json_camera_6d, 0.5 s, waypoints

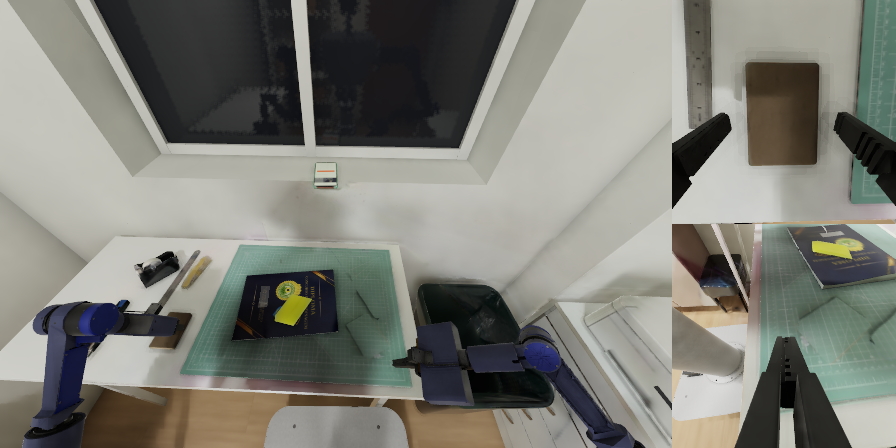R 153 342 561, -76 38 53, 15 -69 71, 0. L -493 296 659, 2 45 89, 100 3 -3, 82. Base. Camera 713, 0 -72 -69
{"right": {"position": [0.153, 0.342, 0.561], "rotation": [-0.634, -0.618, -0.465, 0.153, -0.689, 0.708], "gripper": 0.000}, "left": {"position": [-0.493, 0.296, 0.659], "rotation": [0.044, -0.894, 0.446, 0.999, 0.032, -0.034], "gripper": 0.082}, "base": [0.000, 0.000, 0.000]}

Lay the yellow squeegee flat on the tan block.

{"right": {"position": [0.153, 0.342, 0.561], "rotation": [-0.634, -0.618, -0.466, 0.153, -0.690, 0.707], "gripper": 0.000}, "left": {"position": [-0.350, 0.235, 0.692], "rotation": [0.201, -0.886, 0.419, 0.959, 0.091, -0.268], "gripper": 0.082}, "base": [0.000, 0.000, 0.000]}
